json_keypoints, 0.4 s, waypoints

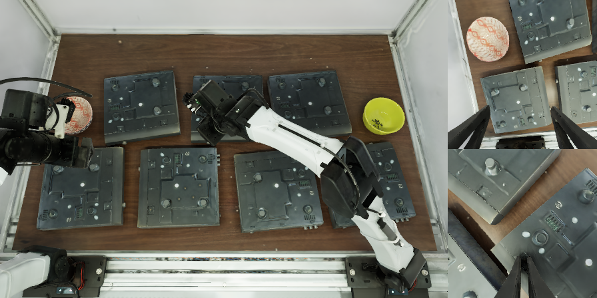R 380 51 48, 30 36 -88, 77 -64 0, 7. L 265 362 162, 32 -4 -95, -13 -99 0, 88. Camera -1 6 861, 36 0 -93, 0 -100 0
{"right": {"points": [343.8, 8.0, 154.1, 368.9, 60.1, 48.1, 390.1, 42.6, 48.1]}, "left": {"points": [226.9, 367.3, 275.9, 258.2, 308.7, 162.5, 272.6, 415.3, 162.4]}}

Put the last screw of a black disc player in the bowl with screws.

{"right": {"points": [345.2, 8.9, 157.0, 372.6, 57.4, 50.3, 387.9, 44.5, 50.2]}, "left": {"points": [226.9, 367.0, 276.0, 258.3, 308.3, 162.5, 272.6, 415.5, 162.5]}}
